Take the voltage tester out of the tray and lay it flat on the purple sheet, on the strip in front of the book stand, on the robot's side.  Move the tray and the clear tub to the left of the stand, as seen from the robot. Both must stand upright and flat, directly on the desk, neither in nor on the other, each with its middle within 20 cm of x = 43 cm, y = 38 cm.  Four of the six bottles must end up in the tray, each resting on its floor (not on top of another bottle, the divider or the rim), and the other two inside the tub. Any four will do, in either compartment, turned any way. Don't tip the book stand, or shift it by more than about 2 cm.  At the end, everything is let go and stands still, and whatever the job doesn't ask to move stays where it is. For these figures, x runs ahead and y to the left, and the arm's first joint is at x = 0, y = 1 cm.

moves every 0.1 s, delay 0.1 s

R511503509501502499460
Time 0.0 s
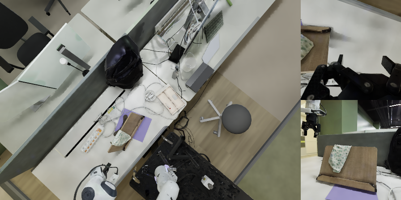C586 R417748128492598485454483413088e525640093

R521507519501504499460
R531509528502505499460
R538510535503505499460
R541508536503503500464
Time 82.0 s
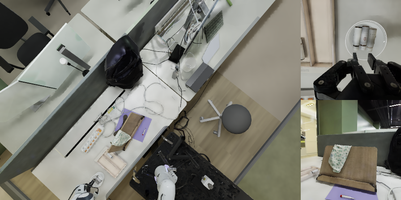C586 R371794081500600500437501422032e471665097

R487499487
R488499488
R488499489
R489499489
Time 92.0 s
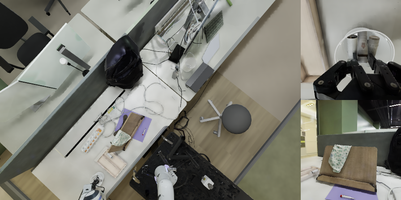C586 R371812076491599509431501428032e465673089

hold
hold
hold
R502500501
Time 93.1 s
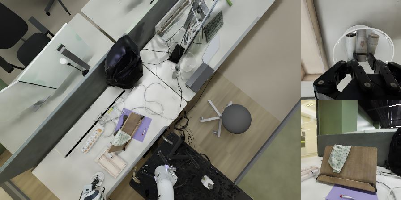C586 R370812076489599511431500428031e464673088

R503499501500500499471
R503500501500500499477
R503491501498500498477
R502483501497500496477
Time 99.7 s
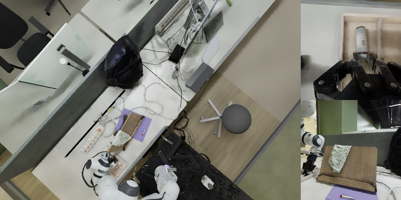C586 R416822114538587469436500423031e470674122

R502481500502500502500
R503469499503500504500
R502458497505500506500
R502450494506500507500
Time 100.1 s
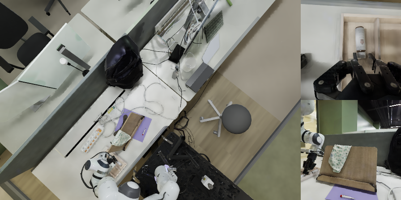C586 R415817115536589470436500423031e472671120

R496451488507500508500
R491454484508501508500
R483465477509501509500
R477474473509502509500
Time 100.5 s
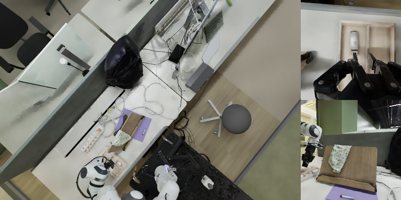C586 R411803113530592475437499422031e479661115

R472485470508502508500
R468493470508502508500
R465498471508502508500
R461500472508502508500
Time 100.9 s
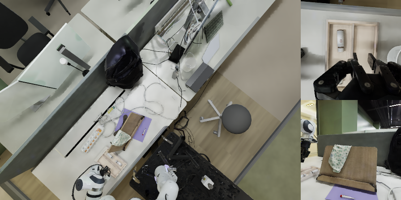C586 R403796103522596481437499422031e481658108

R459501473508502507500
R457502473507502507500
R455504473507502507500
R453505474507502508500
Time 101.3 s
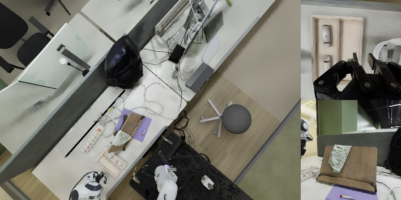C586 R394794094516598486437500422031e479658104

R453506474507501508500
R452506474507501508500
R455507475507502507500
R458507478507502506500
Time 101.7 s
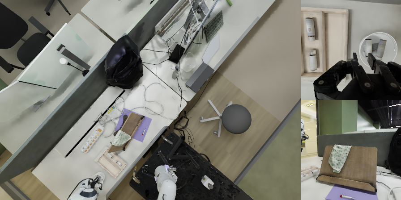C586 R383792085510599492437499422031e475661100

R463508482506502506500
R472509490504502505500
R476509493504502504500
R478508495503502504500
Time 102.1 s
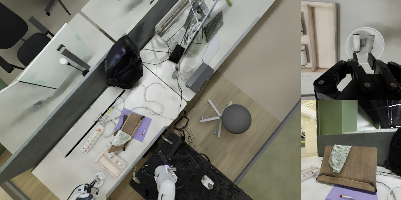C586 R375792079506600495437500422031e472664097

R478508494503501504500
R480508493503501504500
R482508493503501503500
R483508493503502503500
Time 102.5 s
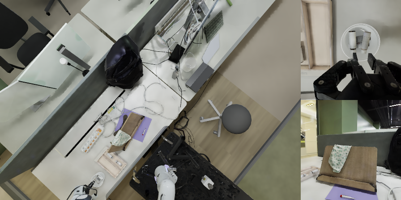C586 R371792078504600497437500422031e471665096

R483508494503502503500
R483508495503501503500
R486509497503501503500
R489509498503501502500
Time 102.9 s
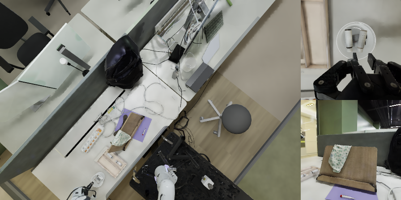C586 R369791076502600498437500422031e470666095

R491509499503502502500
R492508500502502502500
R492508500
R492508500
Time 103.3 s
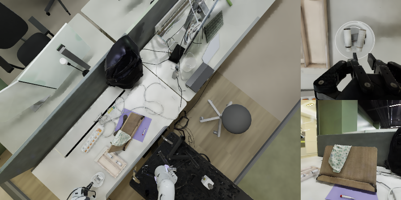C586 R368792075502600499437500423031e469667094

R493508500
R495506499
R497503499
hold
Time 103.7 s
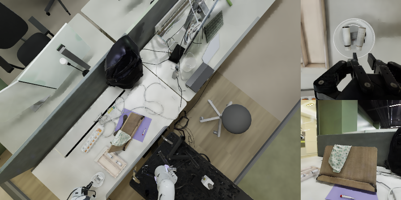C586 R366794075501600500436500423031e468668094

hold
hold
hold
hold
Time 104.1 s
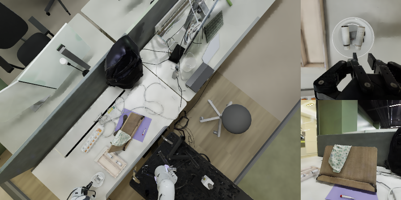C586 R366794075500600500436500423031e467669094

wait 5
R506511496499502501500
R511523491498506502500
R513536487497507502500
R514542487497507502500
R511542488497507502500
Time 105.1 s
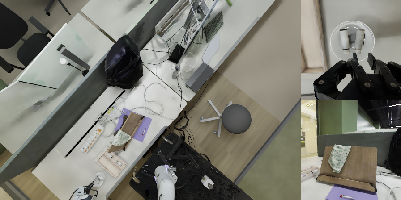C586 R368799073498600499433498426031e467669094

R508534491497506501500
R504528494498504501500
R502522496499503501500
R500519497
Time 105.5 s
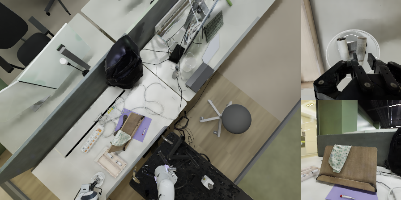C586 R370809071497600497429496429031e464673093

R500517498
R500514498
R499513498
R499512498
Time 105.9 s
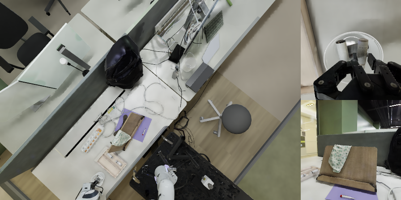C586 R370813071497600497429496430031e463675092

R498513498
R498514498
R497512499
R497509499
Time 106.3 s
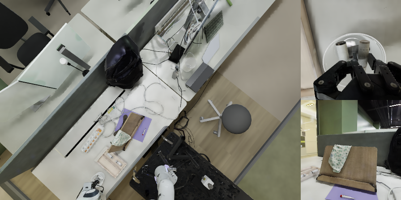C586 R371815070497600497429496430031e462676092

R496506499
R496504499
R496504498
R496504498
R496504499
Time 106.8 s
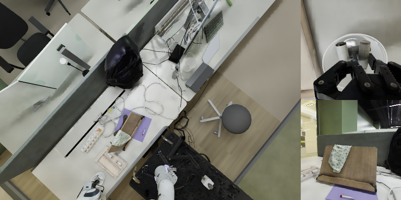C586 R371816070497600497429495430031e462676092

R497504499
R498503500
hold
hold
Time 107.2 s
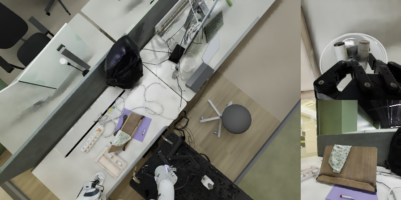C586 R370817070496600497428495430031e461677092

hold
hold
R500500499499500500468
R500500499499500500468
R501500499500500500472
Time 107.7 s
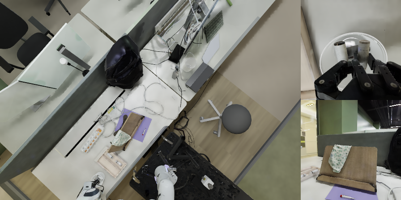C586 R370817070496600497428495430025e461677092

R501499500500500499477
R501489500500499499478
R501478500500499499478
R502464500
R504452500500498498490
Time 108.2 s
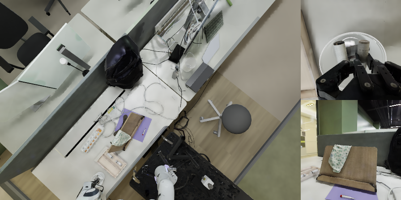C586 R369817070496600497428495430022e461677092

R509446507501497497490
R515446515501496497490
R522461528500495497490
R529476538500495496490
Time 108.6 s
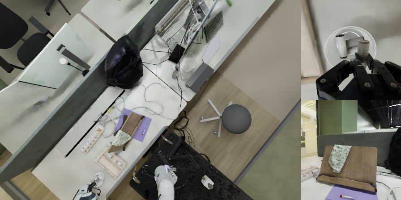C586 R367804072495600499429495430022e465672093

R534490544500495496490
R536498545499495496490
R535499543499495497490
R532499542499496498490
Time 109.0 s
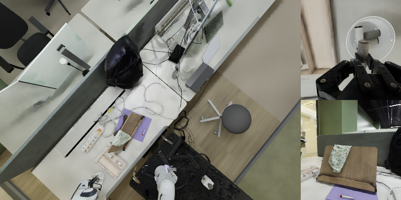C586 R372803085498600500431498428022e469667097

R531498541499496499490
R530498541500495499490
R529501540500495499490
R528505539500495499490
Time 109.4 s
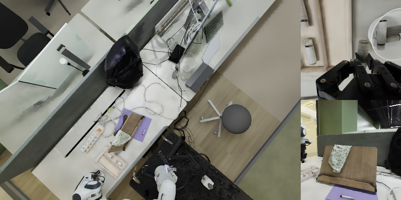C586 R378805098499600500433500426022e470666102

R525514533500496499490
R522519527500496500490
R517518518500496500490
R512520510499497500490
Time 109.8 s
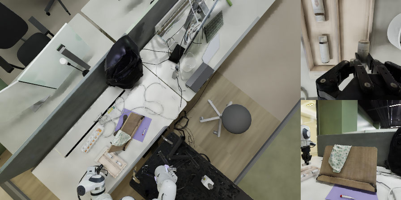C586 R384810108500600500434501425022e471666105

R508519506499497500490
R506517504
R505515504
R504512504
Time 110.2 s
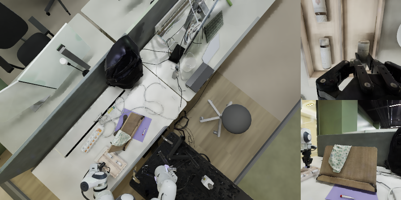C586 R386817110501600500434500425022e468669106

R502506504
R501504504501497501490
R500504504501497501490
R500505504501497500490
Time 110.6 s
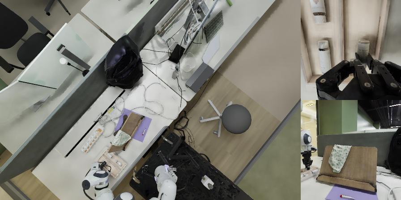C586 R386820110501600499434500425022e467671107

R501507503
R500506503
R500503503
R499501503
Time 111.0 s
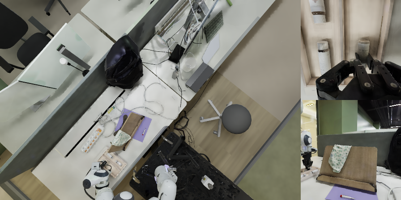C586 R387822110501600499434500425022e466672107

R499498503
R500498503
R500498503
R500498502
R500498502
